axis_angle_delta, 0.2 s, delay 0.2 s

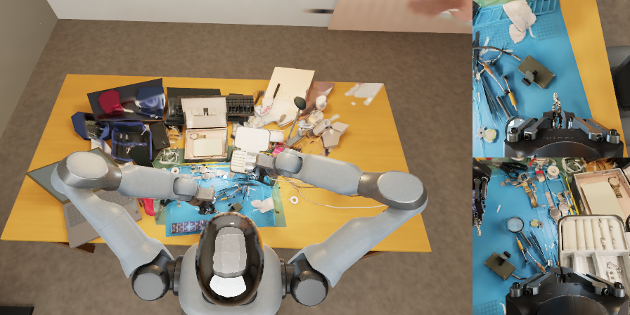R 435 -66 203, 22 43 -88, 97 -15 18, 3. L 294 88 99, -2 -31 -95, -99 12 -2, 16. Camera -50 -6 1313, 45 0 -89, 3 -100 1

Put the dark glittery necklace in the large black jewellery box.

right position: 0.0 0.0 0.0; rotation: -0.67 -0.37 0.64 0.1; gripper: 0.0
left position: 9.5 2.9 4.0; rotation: -0.20 -0.85 0.48 8.1; gripper: 0.0
